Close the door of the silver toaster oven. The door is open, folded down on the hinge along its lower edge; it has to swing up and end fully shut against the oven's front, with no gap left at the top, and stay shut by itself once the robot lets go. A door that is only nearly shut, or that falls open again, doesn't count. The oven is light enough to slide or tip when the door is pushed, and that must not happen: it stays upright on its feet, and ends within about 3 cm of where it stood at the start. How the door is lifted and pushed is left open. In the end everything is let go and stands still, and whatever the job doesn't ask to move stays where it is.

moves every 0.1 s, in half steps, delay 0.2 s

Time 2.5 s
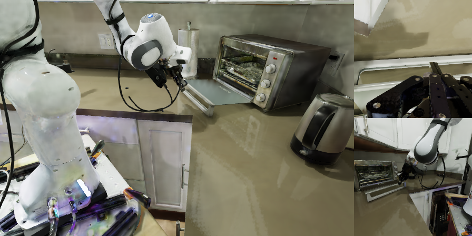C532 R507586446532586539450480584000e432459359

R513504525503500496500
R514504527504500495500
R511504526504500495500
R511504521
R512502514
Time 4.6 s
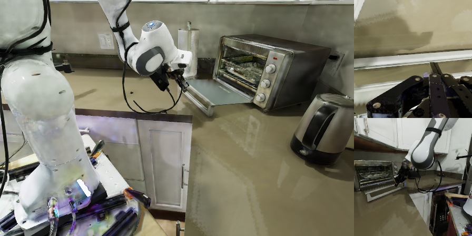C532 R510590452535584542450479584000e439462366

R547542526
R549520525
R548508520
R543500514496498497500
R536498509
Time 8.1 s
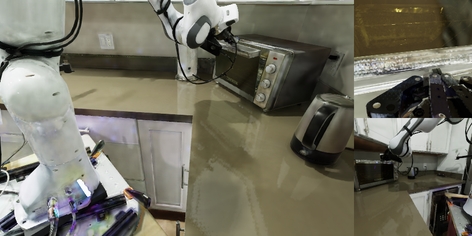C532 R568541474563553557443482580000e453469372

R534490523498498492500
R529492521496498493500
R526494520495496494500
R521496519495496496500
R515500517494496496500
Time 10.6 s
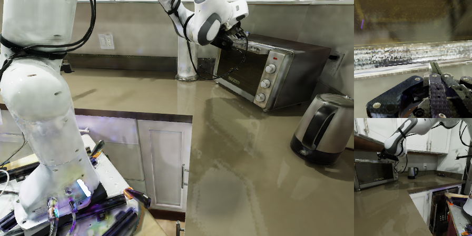C532 R579536480566549557442486580000e458474377

R487492496500500500540
R475482490501498502540
R449464479501498502540
R426448466501498502540
R401438452501496502540
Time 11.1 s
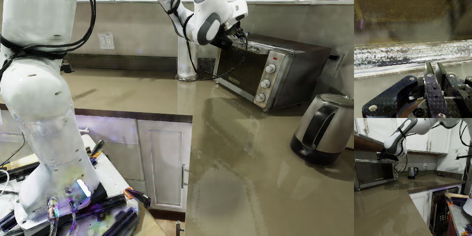C532 R578535480566549557441486580016e457473376

R383434443500496504540
R381440438500496504540
R385448437498496505540
R402466444498498505532
R420480453497498504523
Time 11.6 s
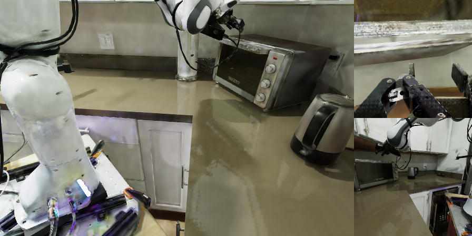C532 R566523477565547560440485578060e448466369

R443494464497500504515
R460504471497500504506
R474508475
R478510480
R482508482
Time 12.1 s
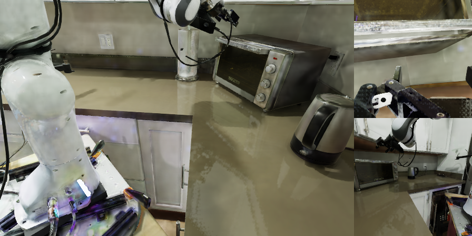C532 R557518472564548560439484578087e439461363

R482506482
R483502484
R487500488
R492498493
R496500497
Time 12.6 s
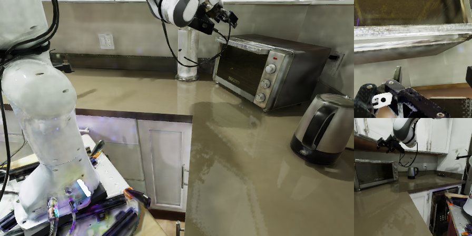C532 R555519471564549560439484578087e438461362

hold
R502502504
R505502504
R505500504
R505500504
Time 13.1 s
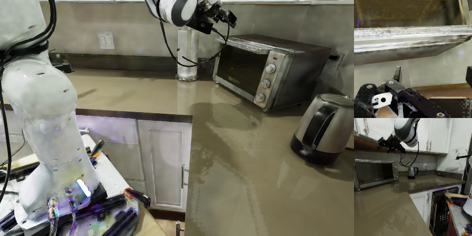C532 R554519469563549560439484578087e437460360

R505500504
R505500504
R505500504
R505500504
R505500504
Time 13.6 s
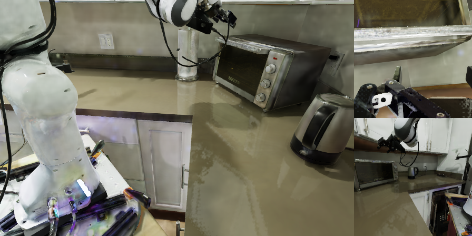C532 R554519470563549560439484578087e437460360

R505500504
R505500504
R505498504
R504498503
R504498503
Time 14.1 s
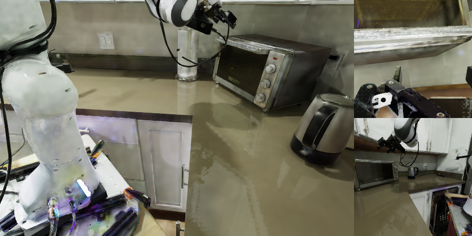C532 R554519470563549560439484578087e437460361

hold
hold
hold
hold
hold
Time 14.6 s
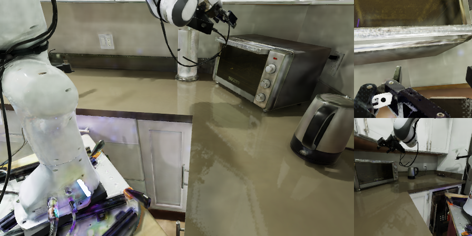C532 R554519470563549560439484578087e437460361

done
